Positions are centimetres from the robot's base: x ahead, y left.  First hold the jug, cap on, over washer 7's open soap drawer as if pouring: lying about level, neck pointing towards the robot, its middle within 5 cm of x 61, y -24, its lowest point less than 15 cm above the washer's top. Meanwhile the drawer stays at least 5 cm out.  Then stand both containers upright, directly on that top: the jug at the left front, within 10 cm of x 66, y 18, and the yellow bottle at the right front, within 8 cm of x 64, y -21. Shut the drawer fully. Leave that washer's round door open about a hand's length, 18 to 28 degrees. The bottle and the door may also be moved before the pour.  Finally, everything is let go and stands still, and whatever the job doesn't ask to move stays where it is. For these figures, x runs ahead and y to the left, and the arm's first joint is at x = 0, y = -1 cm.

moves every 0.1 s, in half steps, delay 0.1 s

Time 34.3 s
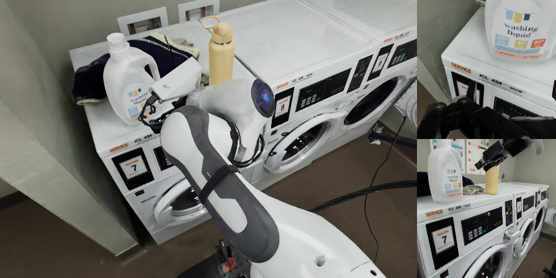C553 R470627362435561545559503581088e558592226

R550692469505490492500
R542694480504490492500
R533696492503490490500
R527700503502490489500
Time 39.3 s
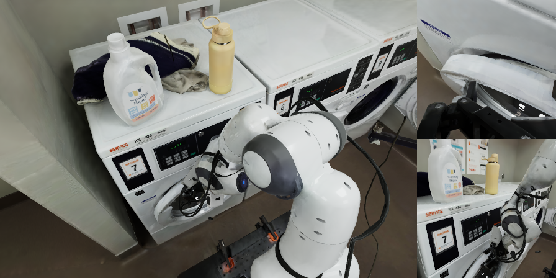C553 R479741367440573534550500587088e545593312

R500522496
R502530493
R502538489
R503548486
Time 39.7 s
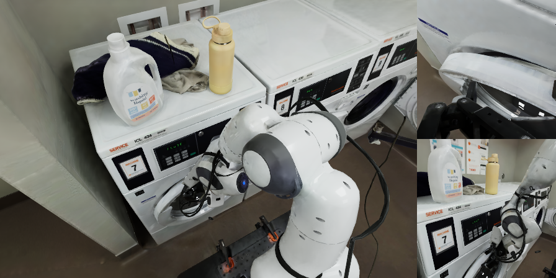C553 R480742367441573534551500586088e545593313

R503552484
R507562478
R513568472
R519576465
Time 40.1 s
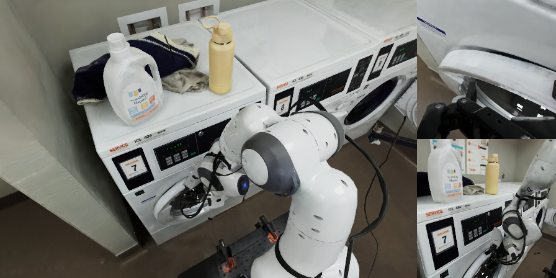C553 R480743367440571536550498587089e544594313

R521572460493498498500e482530537
R524572455490496497500e480528533
R526570450487496494500
R529570446485496493500
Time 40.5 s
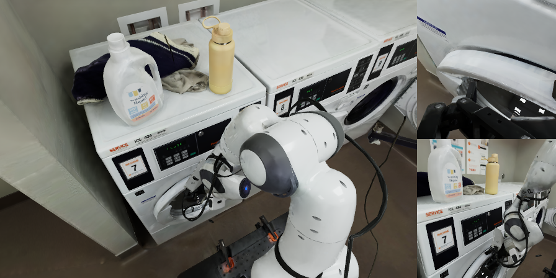C553 R480743367438569538549496587089e544594313

R533570441485496493500
R537570433484494491500
R541572427484492491500
R545572421483492489500
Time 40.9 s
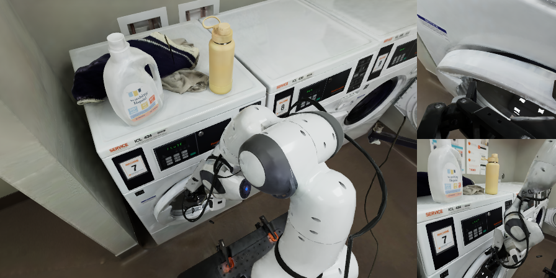C553 R480743367439569538548495587089e543593312

R550572415481490490500
R554572410481490488500
R558572404481488488500
R563572400478488487500
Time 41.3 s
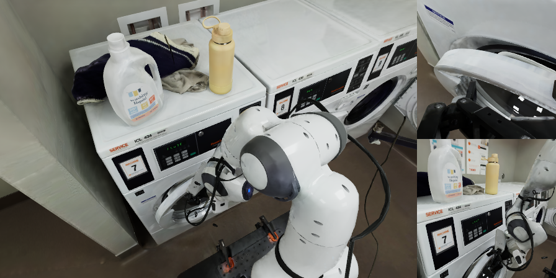C553 R482743363439571536545494589089e544592311

R569572393478488487500
R574570389477486485500
R583570384477486483500
R572568396475490486500
